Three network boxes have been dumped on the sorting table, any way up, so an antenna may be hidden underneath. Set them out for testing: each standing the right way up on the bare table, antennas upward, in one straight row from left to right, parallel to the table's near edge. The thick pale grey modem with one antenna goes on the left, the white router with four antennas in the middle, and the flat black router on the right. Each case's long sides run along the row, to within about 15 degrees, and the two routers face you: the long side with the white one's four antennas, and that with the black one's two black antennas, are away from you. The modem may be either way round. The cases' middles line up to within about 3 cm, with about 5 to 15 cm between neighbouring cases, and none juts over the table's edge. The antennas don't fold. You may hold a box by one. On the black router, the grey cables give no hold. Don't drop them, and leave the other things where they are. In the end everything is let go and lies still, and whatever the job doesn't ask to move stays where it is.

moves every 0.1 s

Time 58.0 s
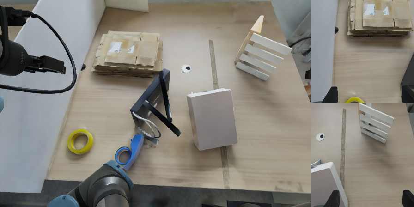C562 R605597320502588548600502491087 L423601334506589544600498491087

R498502501497503500500
R496504502494506500500
R486511508488511499500
R479518513485515499500
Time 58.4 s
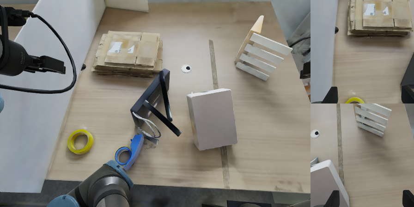C562 R602600322507592539598501481087 L423601334506589544600498491087

R467528521481519497500
R462533524480522496500
R455537527479523494500
R454538527479524493500
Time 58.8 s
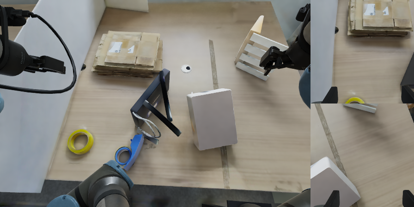C562 R588612330519598511589487457087 L423601334506589544600498491087

R453540528480524491500
R452540528480524490500
R452541528481524489500
R452541528481524488500
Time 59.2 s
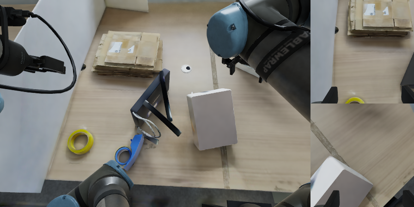C562 R571627340530593479570464438087 L423601334506589544600498491087

R453541527482523485500
R454541526482522484500
R456541524483521483500
R457541522483520482500
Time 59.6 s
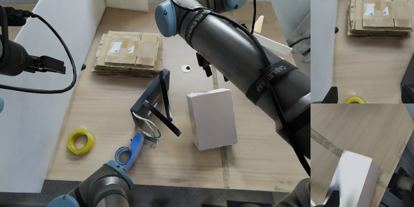C562 R555642349538578450541437434087 L423601334506589544600498491087

R465535517485517483500
R472531512486515484500
R484522505490511488500
R490517501492508490500
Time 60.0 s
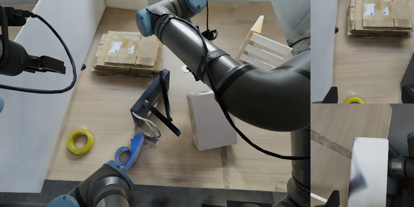C562 R546652353540561432517422440087 L423601334506589544600498491087

R497509498496504494500
R499506498497503496500
R500502499
hold
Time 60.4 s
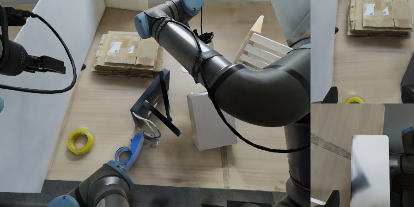C562 R545654353541556428511419443087 L423601334506589544600498491087

hold
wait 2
R503505493
R506510487
R512516477
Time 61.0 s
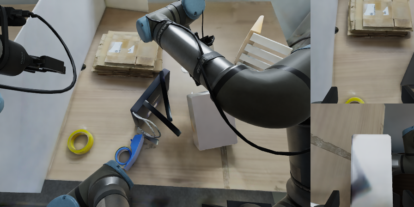C562 R546656351541556428511419443087 L423601334506589544600498491087

R513517473
R513516474
R510514479
R507510486
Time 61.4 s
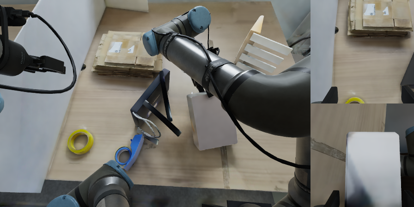C562 R551662341541556428511419443087 L423601334506589544600498491087

R506507489
R503503494501500500460
R502502496501500500460
R501500498501500500460
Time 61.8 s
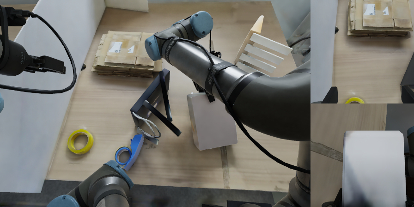C562 R552664339541557428511419442072 L423601334506589544600498491087

R500499499500500500460
R500500500500500500460
R500499500500500500460
hold
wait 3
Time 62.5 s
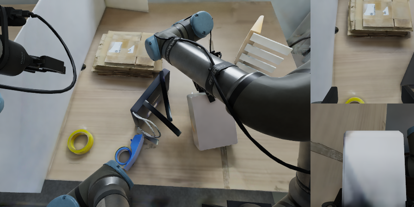C562 R553664339540557428511419442072 L423601334506589544600498491087

R500491500501500500490 L501498500498504501469
R501481500502500500490 L501497500497507502469
R502463503505500501490 L503491501493514503471
R503452505507500502490 L505486502491518503488
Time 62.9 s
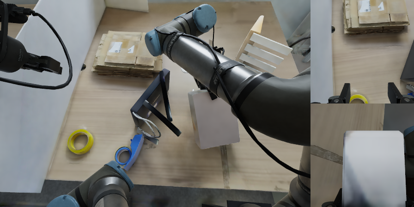C562 R553656339540559430511421440072 L424599334509592539598499480056

R505439511511500502490 L508479505487524503500
R507434514513500502490 L509477507486526503500
R508429519515496503490 L510475510485528501500
R507430521516493504490 L510475512486528500500
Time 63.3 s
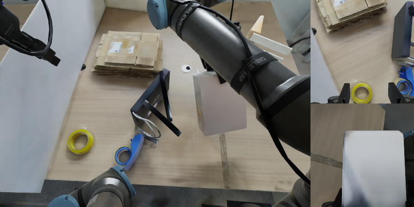C562 R555632344540571442515432428072 L427591337516597518586495450057

R506430525519488506490 L511475514486529497500
R504431526521485507490 L511475516487529497500
R502435527522481509490 L511476518487529495500
R500439527522479509490 L511478519487529494500
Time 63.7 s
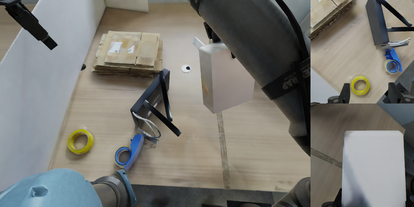C562 R557610353541584466532451419072 L431583342522598497566483427057

R499447525522478511490 L511480520487528491500
R498452523521478512490 L512482521488528490500
R496461521520478514490 L510487519490524490500
R494466520518478515490 L510491516491522491500
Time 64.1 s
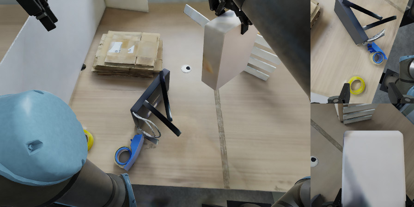C562 R556593361532595500560480422072 L435576349528592474535465413057

R492473518517477516490 L506497510493516493500
R491477517516477517490 L506500507495512494500
R488483516515477519490 L503503502497507496500
R486486516513477520490 L503503501498505497500
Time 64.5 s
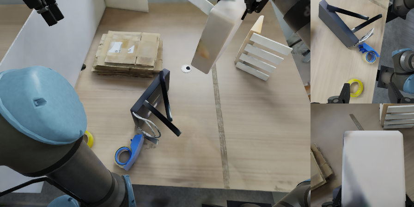C562 R552583369503596529582514445072 L437575352530588462516456412057

R481493515511478521490 L501502500
R478496514511478521490
R471503512509479522490
R467507511508479523490
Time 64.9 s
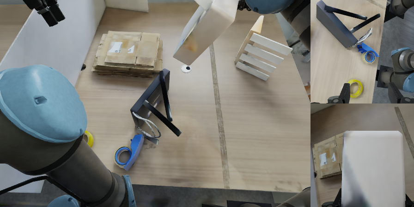C562 R543583373468587537586543472072 L437576352530587461514455412057

R456516508506480525490
R449523506505481526490
R440529500504485524490
R437532496503490522490
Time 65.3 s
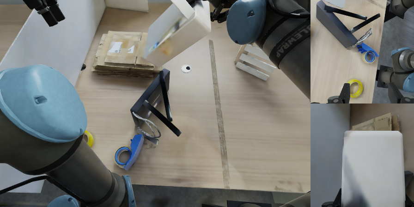C562 R524591375436570531572569494072 L437576352530587461514455412057

R435534489501495519490
R435535485500498517490
R436535481500500513490
R437535480501500511490
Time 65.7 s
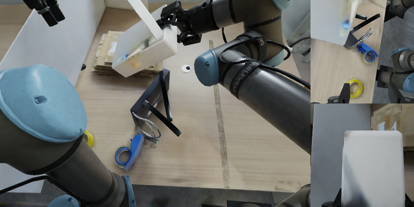C562 R501603369422555530557582496072 L437576352530587461514455412057

R438533479501500506490
R437532479500500504490
R437531477
R438532476
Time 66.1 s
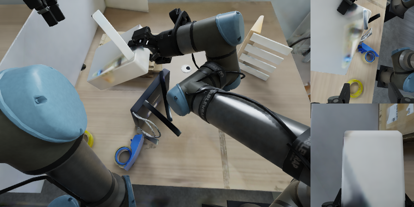C562 R478614361419551530552585497072 L437576352530587461514455412057

R445529477
R452526480
R465520485
R473516488
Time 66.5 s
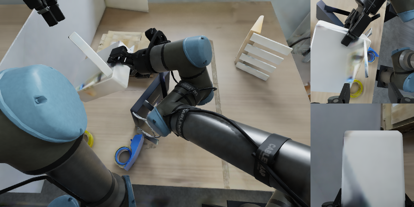C562 R462623354419551530552585497072 L437576352530587461514455412057

R484510493
R489508495
R496504498
R498502499
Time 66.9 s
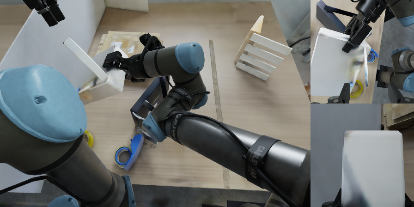C562 R458625352420551530553585497072 L437576352530587461514455412057

hold
hold
L503508498
L505516495
L508527491500501501500
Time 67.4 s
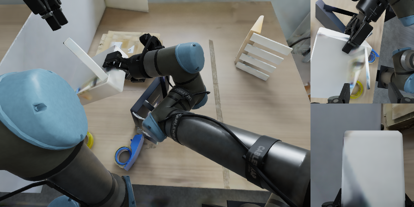C562 R458625352420551530553585496072 L438580351530587461514455412057

L510531488
L510530488
L508524489
L506516492
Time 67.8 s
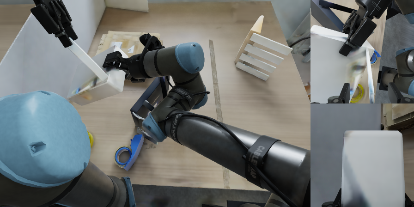C562 R458625352420551530553585496072 L441589347529587460514455412057

L504512493
L503507496500500500460
L502504498499500500460
L501501499500500500460
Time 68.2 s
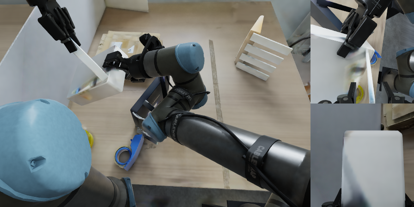C562 R458625352420551530553585496072 L442592346529587460513455412031

L500501499500500500461
L500500500500500500476
L500500500500500500486
L500500500500499500493
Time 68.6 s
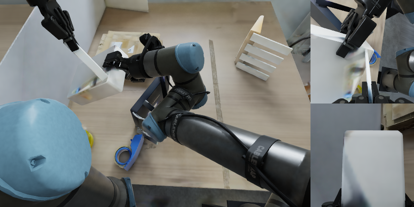C562 R458625352420551531553585496072 L442592345529587460513455412007

L500500500500499500493
L500500500500500500493
hold
hold
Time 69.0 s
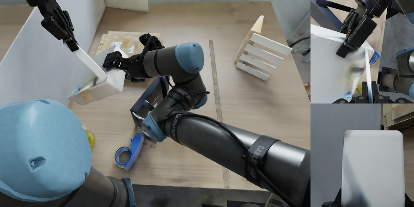C562 R458625352420551530553585496072 L442592345529587460514455412007

R500500500500500500516
R500500500500500500516
R501500500500500500516
R501500500500500499513
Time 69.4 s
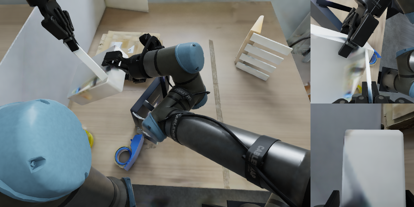C562 R458625352419551530552585496087 L442592345529587460513455412007

R507496498
R513492496
R521487492
R525486491
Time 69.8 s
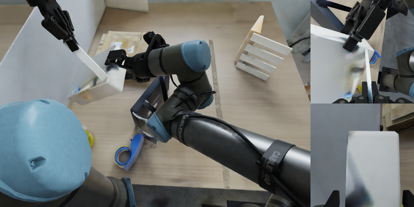C562 R463622350420552530553585497087 L442592345529587460513455412007

R524486491
R520488493
R513493495
R510496497
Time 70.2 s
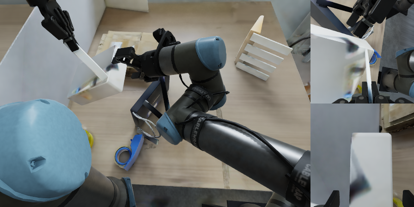C562 R469618348420551530553585497087 L442592345529587460513455412007

R505499499
R503500499
hold
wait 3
R508498498 L502506501500500504493
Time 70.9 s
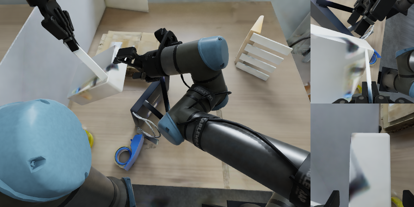C562 R470618348420552530553585497087 L442592345529587460513455412007

R515495495501500500500 L503512503500500508493
R530499489503500500500 L506528504500500515493
R539505485505500499500 L506539505501499518493
R550519482507501499470 L507555503501499522493
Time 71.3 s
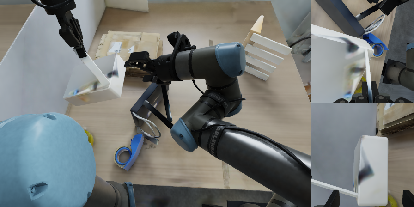C562 R481618343420551533554584500087 L444603347512591460522459412007

R552528482508501499470 L506561502502499522493
R553539482508501498470 L506566499502499521493
R550541483508500498486 L505566498503499519493
R547545483508500498500 L503559497502499516493
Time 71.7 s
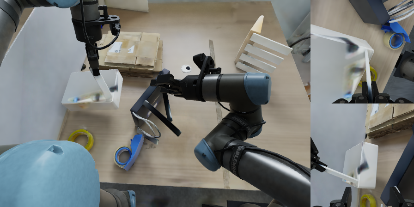C562 R500631337422549538555583508057 L446627347489592463532468411007

R546546484509501498500 L503552497502499513493
R540543486508501498500 L501538498501499508493
R535539489507501498500 L502531498501500505493
R525529492505501498500 L500518499
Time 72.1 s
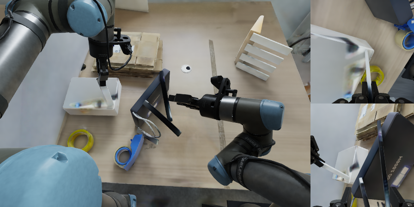C562 R514646332423546544557580516057 L447640347479591464536473411007

R519523493504501498500 L500513499
R512513496503500499500 L499506499
R508510498503500499500 L500503499
R503504499
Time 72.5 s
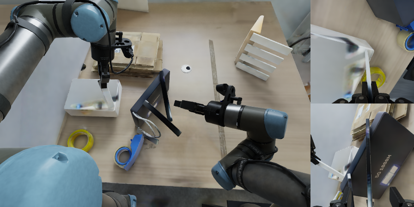C562 R518651331424546546558579519057 L447643346479591464535473410007

R501503500
hold
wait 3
L500505500
L500510500
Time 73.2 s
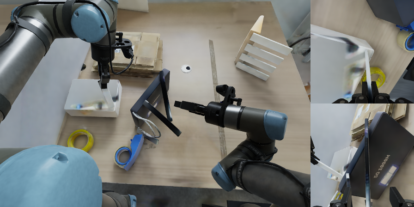C562 R519652330424546546559579519057 L447643346479591464536473411007

L500517500
L501520500
L501519500
L501516501
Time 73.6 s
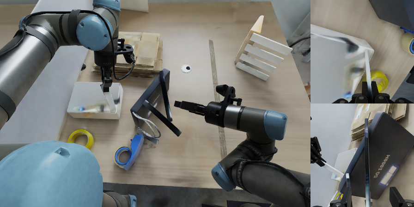C562 R519652330424546546559579519057 L447650346479591464536473410007

L500512500
L500509500
L500505500
L500503501
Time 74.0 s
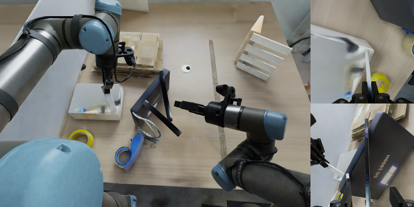C562 R519652331424546546559579519057 L447653346479591464536473410007

L500502500
hold
hold
hold
hold
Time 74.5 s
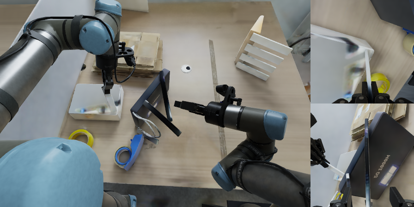C562 R519652331424546546559579519057 L447653346479591464536473411007

L500500501499500500536
L500500501499500500536
L500499501500500500536
L500499500500500500523
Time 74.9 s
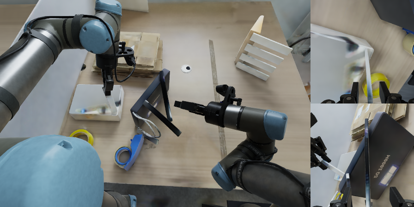C562 R519652331424546546559579519057 L447653346479591464536473411038

L502490503500500500510
L504482507
L508469513
L509464515
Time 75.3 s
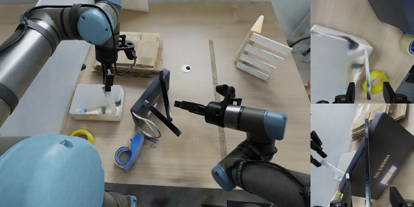C562 R519652331424546546559579519057 L449645349479591464536473411043

L509465514
L507472512
L505482508
L503487506
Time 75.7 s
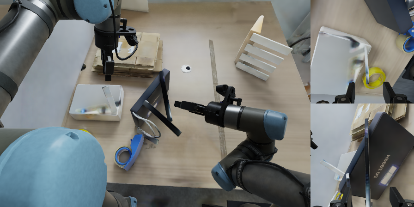C562 R519652331424546546559579519057 L451636353479591464536473411043

L501495502
L501498501
hold
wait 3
R494503505
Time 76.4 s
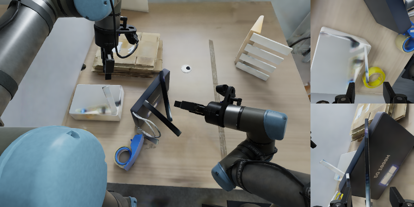C562 R519652331424546546559579519057 L451635353479591464536473411043

R487506510
R477511517
R473514520
R474515518
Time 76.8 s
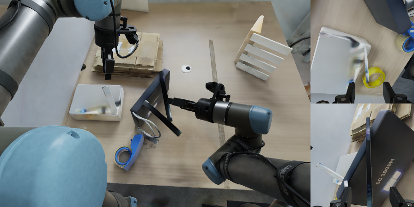C562 R511655337424546546559579519057 L451635353479591464536472411043

R478513514
R485509509
R488507507
R494504504500500500460
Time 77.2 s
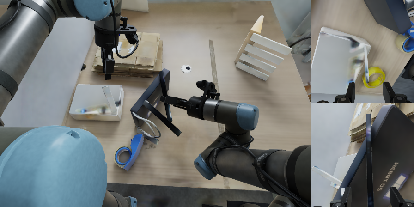C562 R505659340424546546559579519057 L451635353479591464536472411043

R495503503500500500460
R499501501500500500460
R499501500500500500460
R500500500500500500475
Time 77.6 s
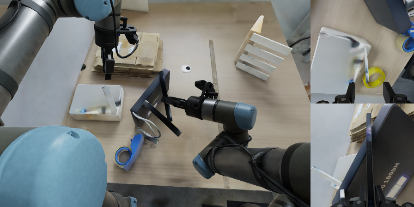C562 R505659341424546546559579519017 L451635353479591464536472411043

R500500500500500500483
R500500500500500500491
R500500500500500500491
R500500500500500500491
hold
R501491500 L500492502503497501500
